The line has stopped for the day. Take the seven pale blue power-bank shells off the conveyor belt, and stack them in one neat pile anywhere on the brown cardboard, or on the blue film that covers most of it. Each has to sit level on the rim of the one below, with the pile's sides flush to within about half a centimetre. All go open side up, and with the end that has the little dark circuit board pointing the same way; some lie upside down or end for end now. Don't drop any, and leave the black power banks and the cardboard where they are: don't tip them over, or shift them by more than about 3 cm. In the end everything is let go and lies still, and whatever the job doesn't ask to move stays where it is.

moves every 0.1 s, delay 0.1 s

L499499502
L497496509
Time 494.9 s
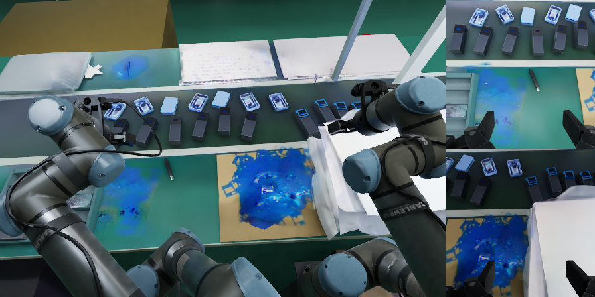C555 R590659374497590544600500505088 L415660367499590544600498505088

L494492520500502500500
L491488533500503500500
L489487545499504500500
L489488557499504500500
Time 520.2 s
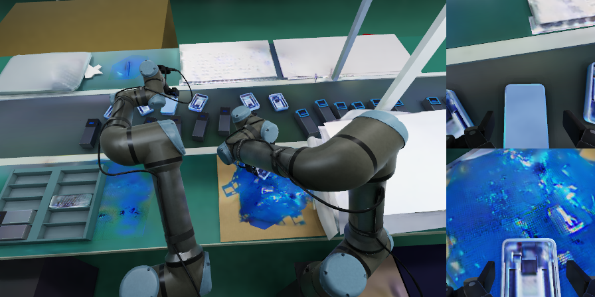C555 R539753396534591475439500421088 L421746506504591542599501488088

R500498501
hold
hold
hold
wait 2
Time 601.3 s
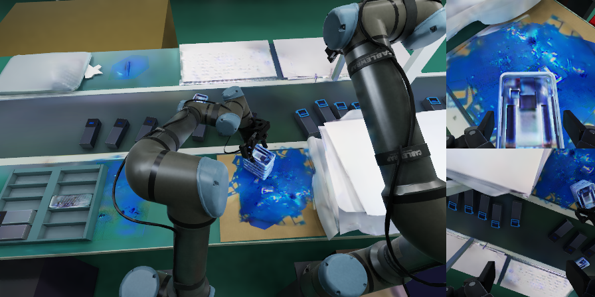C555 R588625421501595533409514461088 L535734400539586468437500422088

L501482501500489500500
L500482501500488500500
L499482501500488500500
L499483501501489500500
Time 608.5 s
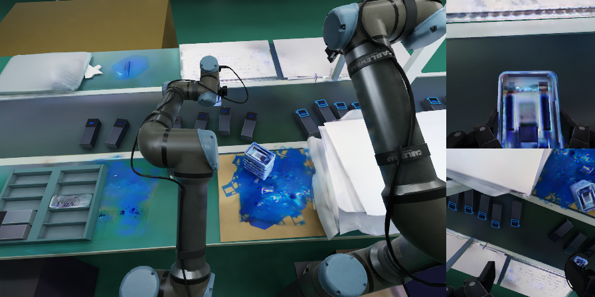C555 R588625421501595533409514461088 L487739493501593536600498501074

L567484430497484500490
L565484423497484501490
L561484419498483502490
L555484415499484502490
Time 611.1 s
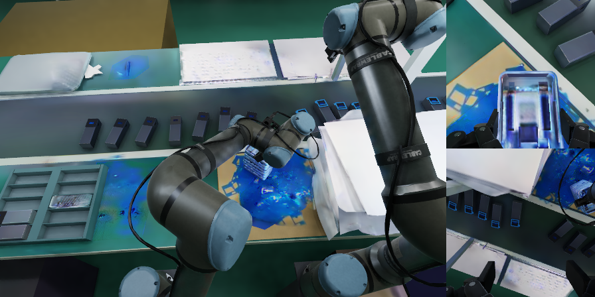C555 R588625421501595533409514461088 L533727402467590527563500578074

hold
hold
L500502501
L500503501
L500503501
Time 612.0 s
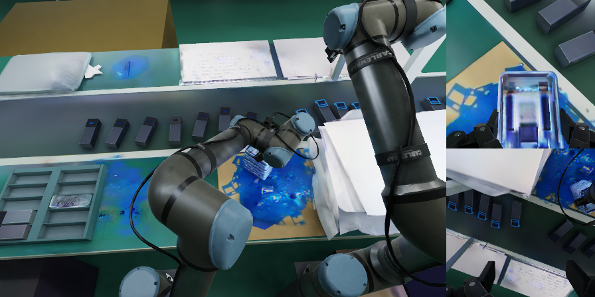C555 R588625421501595533409514461088 L533729402467590527563500578074

L499502500
hold
hold
hold
L500501499499500500514
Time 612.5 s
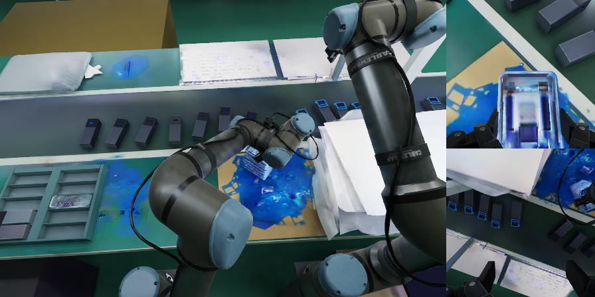C555 R588625421501595533409514461088 L533729402467590527563500578074

L500500499500500500514
L500500500500500500514
L500498501500500500510
L501493500
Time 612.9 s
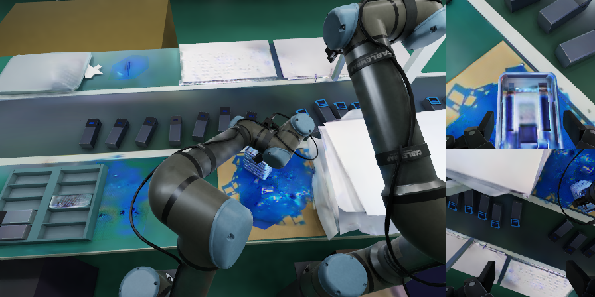C555 R588625421501595533409514461088 L532729402466590527563500578088

L501487500
L501482500
L500480500
L500481500
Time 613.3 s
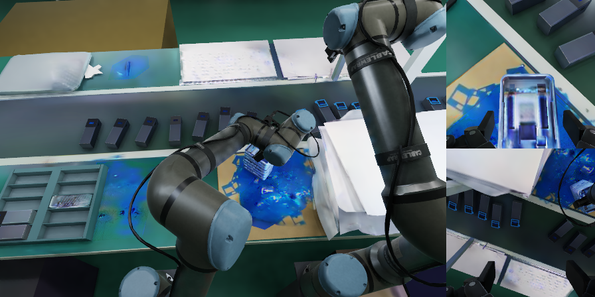C555 R588625421501595533409514461088 L532726402466590526563501578088

L501482501
L501482501
L501481501
L500481500
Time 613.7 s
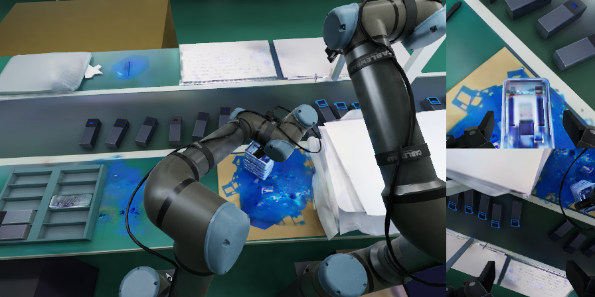C555 R588625421501595533409514461088 L532720402466590526563501578088

L500481500
L500487500
L501493500
L501498500
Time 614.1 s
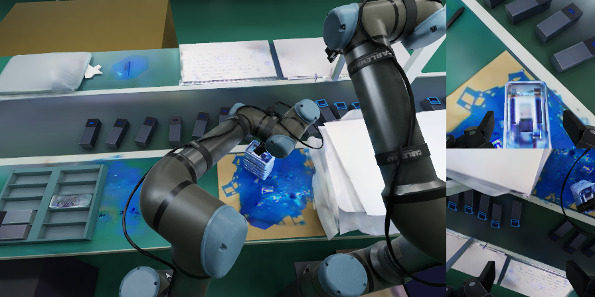C555 R588625421501595533409514461088 L532715402466590526563501578088

L501498500
L500498501
L500498500
hold
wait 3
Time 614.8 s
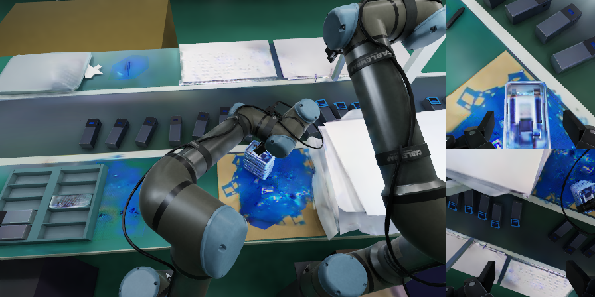C555 R588625421501595533409514461088 L532714402466590527563500578088

hold
hold
hold
hold
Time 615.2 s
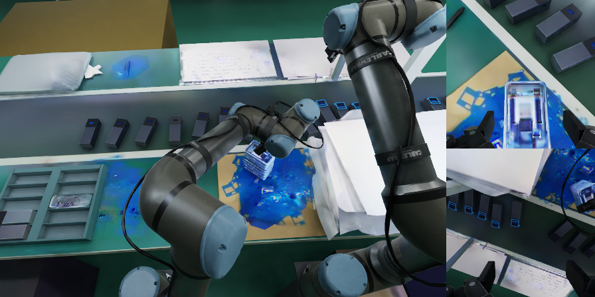C555 R588625421501595533409514461088 L532714402466590527563500578088

hold
hold
hold
hold
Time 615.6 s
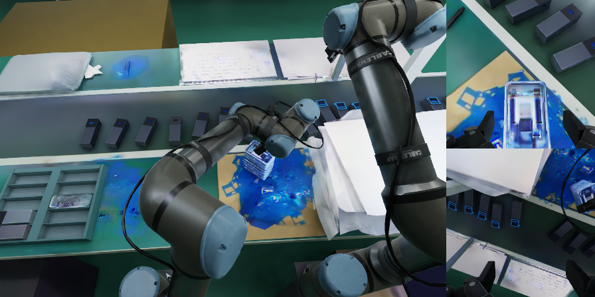C555 R588625421501595533409514461088 L532714402466590527563500578088

hold
hold
hold
hold
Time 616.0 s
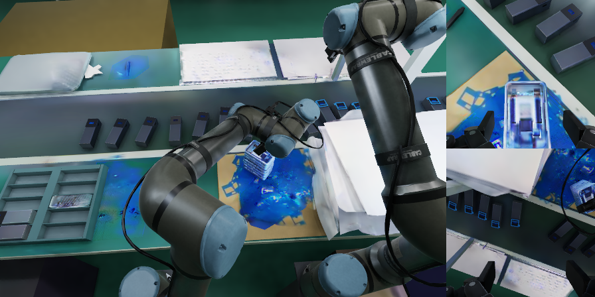C555 R588625421501595533409514461088 L532714402466590527563500578088

done
